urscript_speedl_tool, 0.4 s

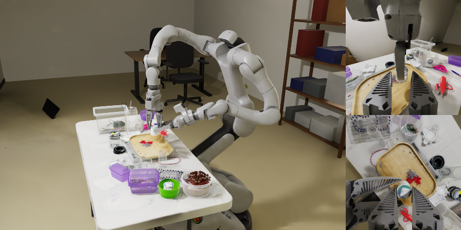R -109 724 1764, 0 100 0, -96 0 27, 50. L -87 725 1760, -88 41 23, 26 0 97, 70. Camera 856, 0 34 94, 100 0 0

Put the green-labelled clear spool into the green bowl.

speedl(in_tool([0.000, 0.000, 0.000, 0.00, 0.00, 0.00]), a=5) # right
rq_move(161) # right
speedl(in_tool([-0.001, 0.001, 0.024, 0.00, 0.00, 0.00]), a=5) # left
rq_move(105) # left
